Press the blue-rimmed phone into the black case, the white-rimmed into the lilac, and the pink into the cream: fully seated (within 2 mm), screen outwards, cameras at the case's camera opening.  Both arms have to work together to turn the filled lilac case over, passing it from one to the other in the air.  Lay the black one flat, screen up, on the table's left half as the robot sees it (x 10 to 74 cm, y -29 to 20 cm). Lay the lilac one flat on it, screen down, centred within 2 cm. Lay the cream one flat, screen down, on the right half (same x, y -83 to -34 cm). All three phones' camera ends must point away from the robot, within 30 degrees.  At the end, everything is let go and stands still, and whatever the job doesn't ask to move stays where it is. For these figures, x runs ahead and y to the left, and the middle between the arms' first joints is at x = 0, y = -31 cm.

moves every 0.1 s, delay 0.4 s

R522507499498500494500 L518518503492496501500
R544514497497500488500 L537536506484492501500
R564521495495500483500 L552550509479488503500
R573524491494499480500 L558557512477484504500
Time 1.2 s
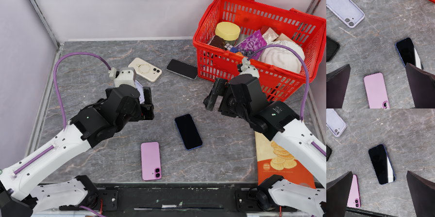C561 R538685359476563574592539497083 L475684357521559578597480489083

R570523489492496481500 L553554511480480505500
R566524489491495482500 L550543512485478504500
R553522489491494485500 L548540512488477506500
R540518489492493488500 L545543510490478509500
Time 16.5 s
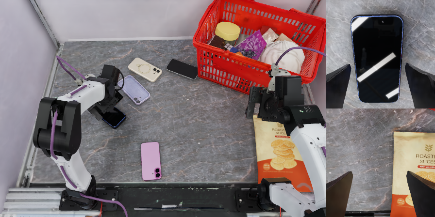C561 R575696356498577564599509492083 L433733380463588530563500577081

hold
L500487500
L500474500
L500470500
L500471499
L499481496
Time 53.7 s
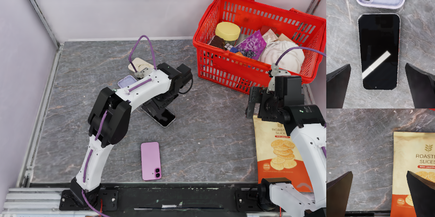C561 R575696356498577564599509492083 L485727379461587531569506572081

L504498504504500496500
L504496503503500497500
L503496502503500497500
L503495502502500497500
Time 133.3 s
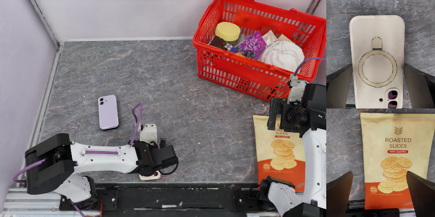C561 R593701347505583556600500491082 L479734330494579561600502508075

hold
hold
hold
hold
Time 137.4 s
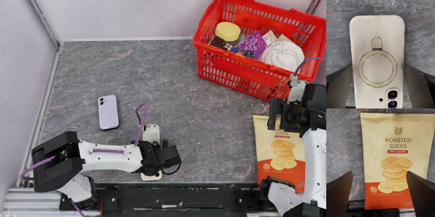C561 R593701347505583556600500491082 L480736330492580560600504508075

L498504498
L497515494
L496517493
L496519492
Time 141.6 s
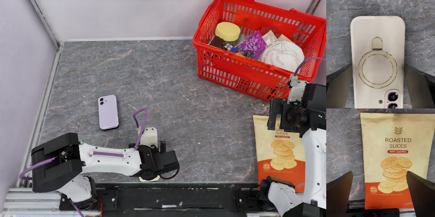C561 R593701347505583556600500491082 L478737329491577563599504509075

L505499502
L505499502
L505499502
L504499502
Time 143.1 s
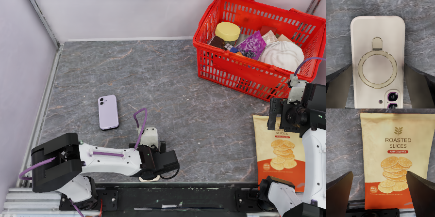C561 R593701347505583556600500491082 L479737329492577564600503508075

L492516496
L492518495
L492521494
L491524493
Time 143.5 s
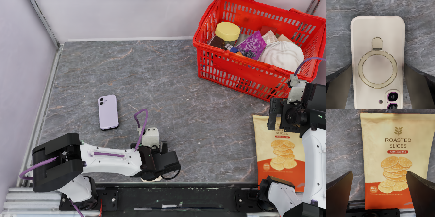C561 R593701347505583556600500491082 L481737329493577564600502508075

L491524494
L491525493498498502490
L491527492497498502490
L492528491496499502490
L500500500500500500490
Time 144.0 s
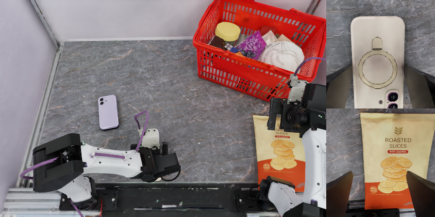C561 R593701347505583556600500491082 L481737329494575566600502507075

L500500500
L499501499
L499502499
L499502499
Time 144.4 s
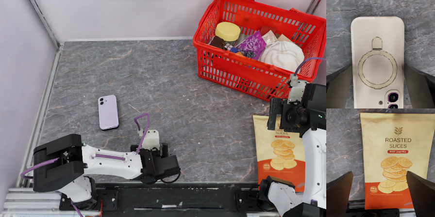C561 R593701347505583556600500491082 L481737329494573568600502507075

L499502499
L498503499
L499503499
L499502499
L499502499
L499502499
L499502499
L499502499
L499502499
L499502499
L499502499
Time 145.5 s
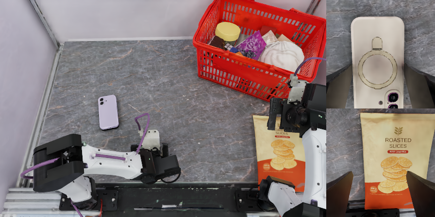C561 R593701347505583556600500491082 L481737329494573568600502507075

L499502499
L499502499
L499502499
L499502499
L499502499
L499502499
L499501499
L499493499
L498484499
L499475499
L500468500
L500455503504500499490
L499445505505499499490
L504446507500508505490
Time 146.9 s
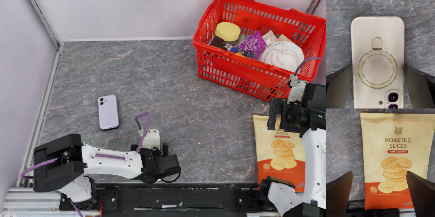C561 R593701347505583556600500491082 L481736328493576565600503506075

L508451507494518511490
L512468508487530520490
L513483508482538526490
L515496506479545529490
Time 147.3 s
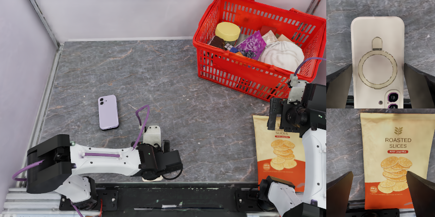C561 R593701347505583556600500491082 L483725327495577563600502506075

L517500504477549529490
L519497503477553524490
L520494503477555520490
L520494503476556515490
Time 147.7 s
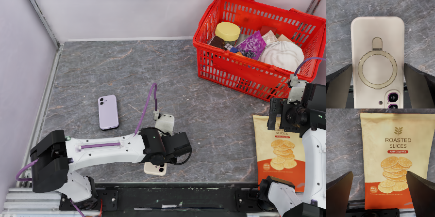C561 R593701347505583556600500491082 L490720330496587549596517478075

L519495503476557512490
L519495503476558508490
L519495503476559504490
L520494502476559499490
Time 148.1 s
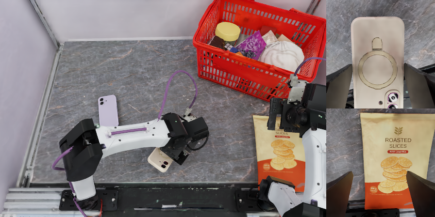C561 R593701347505583556600500491082 L499722331496596527571521433075

L521494502476559495490
L521494501477559490490
L522494499477558486490
L522494498479557481490
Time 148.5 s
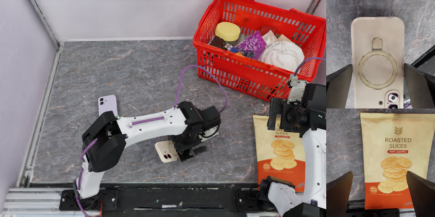C561 R593701347505583556600500491082 L507724334500600503529503404075

L524493497479556477490
L525493497481555472490
L527492496482553468490
L528492495484551464490
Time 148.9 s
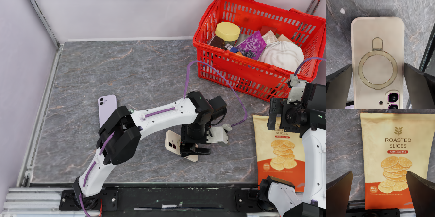C561 R593701347505583556600500491082 L516726336506598479478481404075

L529490493484549461490
L526488492486542464490
L522487490487535468490
L513490488490524478490
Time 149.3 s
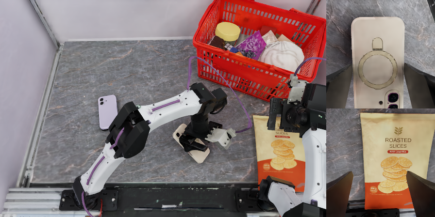C561 R593701347505583556600500491082 L524728339516589458432479429075

L505494486493515486490
L501495486494508492490
L500497488495505495490
L501494490496503495490
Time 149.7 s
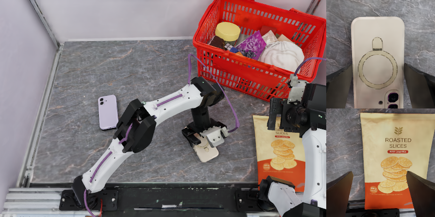C561 R593701347505583556600500491082 L532730341523579443409496458075

L502492492497502496490
L501492492497501497490
L501489493497501497490
L501489493497501497490
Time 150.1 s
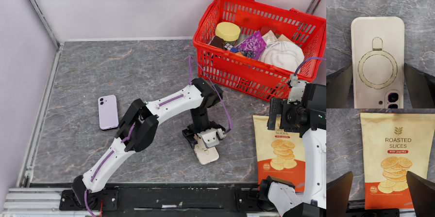C561 R593701347505583556600500491082 L532732339523576439407499464075

L500489492497501497490
L500489493497501498490
L499490494
L500489496
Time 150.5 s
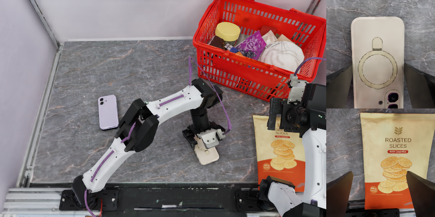C561 R593701347505583556600500491082 L532733339523576439406500465075

L500490497
L500491499
L501492500
L501492501
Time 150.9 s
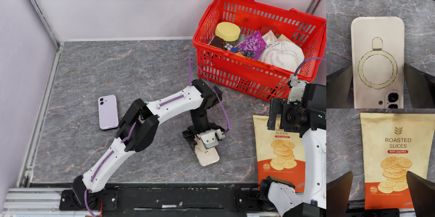C561 R593701347505583556600500491082 L532732337523574437406500465075

L502493501
L502494501
L502497501
hold
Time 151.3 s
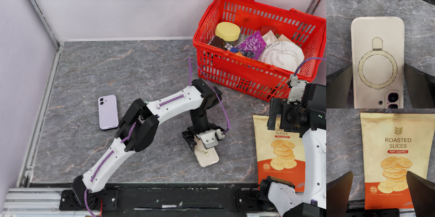C561 R593701347505583556600500491082 L531732337523573436406499465075

L501502500
L501502500
L501502500
L500502501
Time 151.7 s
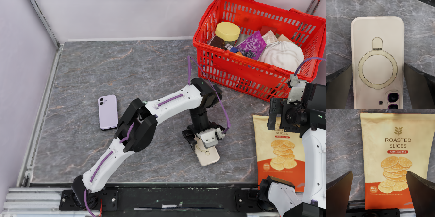C561 R593701347505583556600500491082 L532730337524574437406501465075

L499503500
L499503500
L499503500
L499503500
L499507500
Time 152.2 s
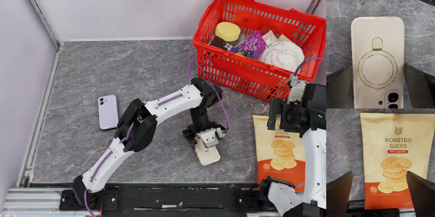C561 R593701347505583556600500491082 L532729337524574437406501465075

L500512500
L500515500
L500519500
L499521500
L499521500
L500519501
L500518501
L500517501
L499518500
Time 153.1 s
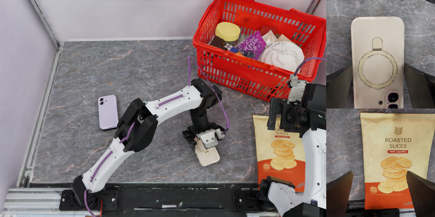C561 R593701347505583556600500491082 L532732337524574437406501465075

L498517499
L498516499
L498515499
L498514499
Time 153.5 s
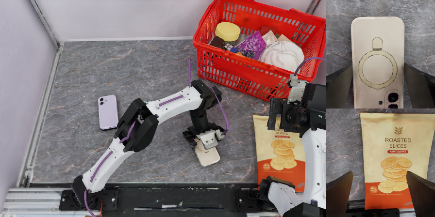C561 R593701347505583556600500491082 L532733338525574437406502465075

L498514499
L498513499
L499511500
L499509500
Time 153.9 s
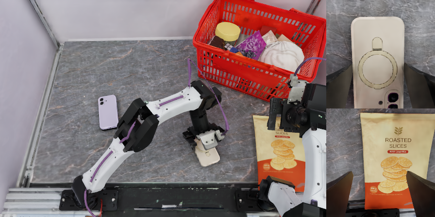C561 R593701347505583556600500491082 L532734338525574438406503465075

L499506500
hold
hold
L499501500500500500514
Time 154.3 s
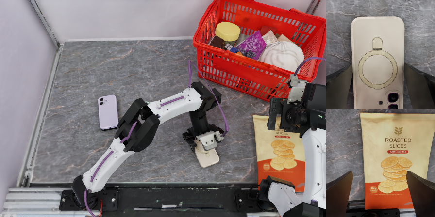C561 R593701347505583556600500491082 L532737337524574437406501465075

L499501500500500500507
L499501500500500500507
hold
hold
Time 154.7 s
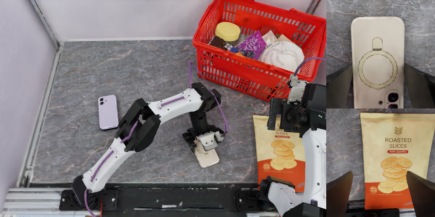C561 R593701347505583556600500491082 L532737337524574437406501465075

hold
L500492500
L500484500
L500476500
L500469501
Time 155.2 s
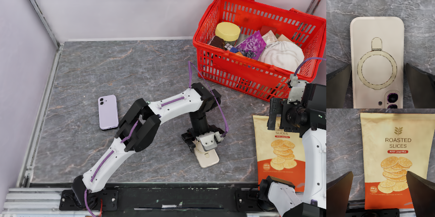C561 R593701347505583556600500491082 L532737337524574437406501465081

L495462498
L489459494
L479454489
L473445487
L470444486
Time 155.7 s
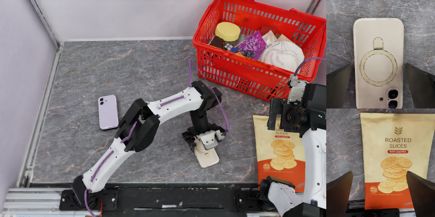C561 R593701347505583556600500491082 L533733338525574437406501465081

L470449488
L477466493
L484480498
L491489501
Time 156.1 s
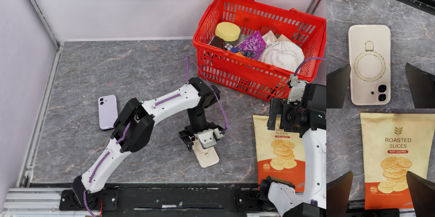C561 R593701347505583556600500491082 L527723334523573436406500465081

L493491502
L494491502
L494491502
L494491502
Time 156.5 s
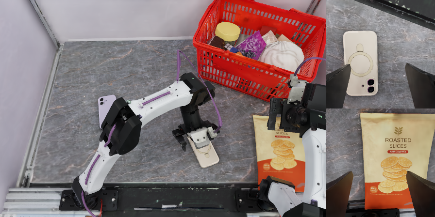C561 R593701347505583556600500491082 L523716332524573436406501465081

L496492501
L498493501
L499495500
hold
hold
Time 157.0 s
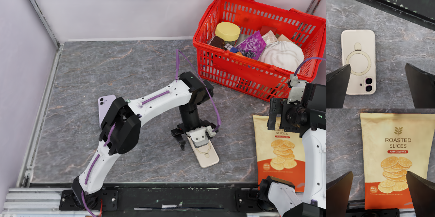C561 R593701347505583556600500491082 L522715332524573436406500465081

L501502501
L501502501
L501502501
L501502501
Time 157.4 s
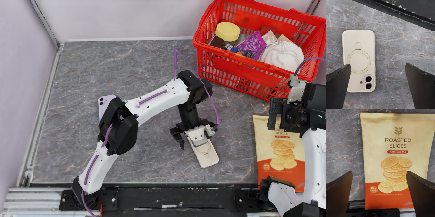C561 R593701347505583556600500491082 L521714332524573436406501465081

L501502501
L501502501
hold
hold
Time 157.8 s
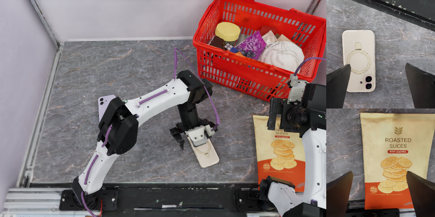C561 R593701347505583556600500491082 L521714332524573436406501465081

hold
hold
hold
hold
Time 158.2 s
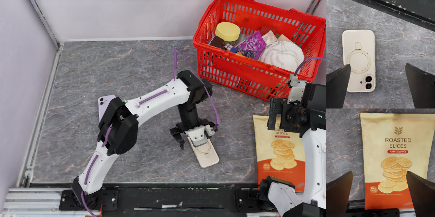C561 R593701347505583556600500491082 L521714332524573436406501465081

hold
hold
hold
hold
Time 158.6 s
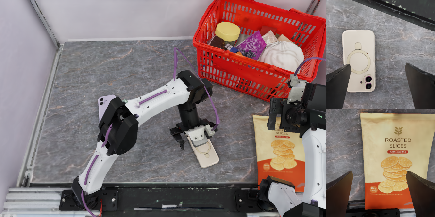C561 R593701347505583556600500491082 L521714332524573436406501465081

done
